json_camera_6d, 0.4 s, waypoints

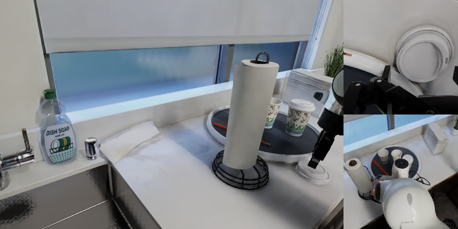R 429 139 657, -14 88 46, -62 28 -73, 84. Camera 416, 5 -91 -41
{"arm": {"position": [0.429, 0.139, 0.657], "rotation": [0.769, 0.391, -0.505, -0.623, 0.282, -0.730], "gripper": 0.084}}

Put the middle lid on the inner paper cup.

{"arm": {"position": [0.429, 0.140, 0.642], "rotation": [0.745, 0.416, -0.522, -0.651, 0.279, -0.706], "gripper": 0.084}}
